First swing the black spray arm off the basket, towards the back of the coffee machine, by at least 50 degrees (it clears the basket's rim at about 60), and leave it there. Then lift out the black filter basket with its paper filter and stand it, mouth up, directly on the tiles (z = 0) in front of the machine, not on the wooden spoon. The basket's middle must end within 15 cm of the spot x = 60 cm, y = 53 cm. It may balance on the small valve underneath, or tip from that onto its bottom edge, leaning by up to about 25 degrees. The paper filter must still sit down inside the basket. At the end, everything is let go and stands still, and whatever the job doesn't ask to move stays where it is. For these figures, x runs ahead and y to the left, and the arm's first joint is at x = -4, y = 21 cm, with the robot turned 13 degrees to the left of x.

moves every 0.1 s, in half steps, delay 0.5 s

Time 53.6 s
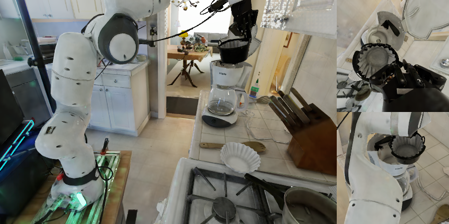C528 R584518448544587519579452537023e457511384

R490510424498522510490
R492518416497524511490
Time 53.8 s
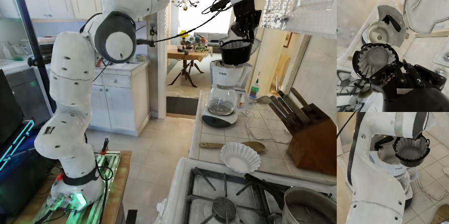C528 R584519443544588517581453535023e456511383

R490510438497518508490
R489526449498516510490
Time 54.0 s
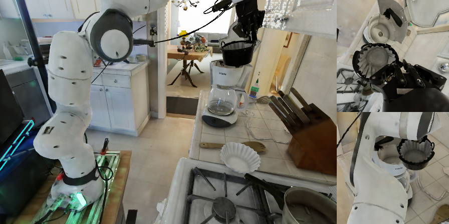C528 R584519436543589515583454531023e455510381

R490544460502516512490
R492562459502516512490
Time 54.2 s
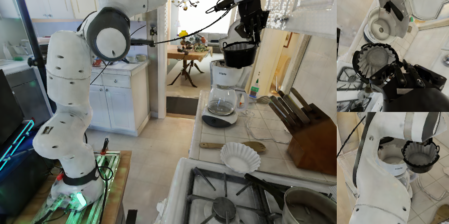C528 R585520431542590513585456528023e454509380

R495544469503512510490
R499548480501510506490
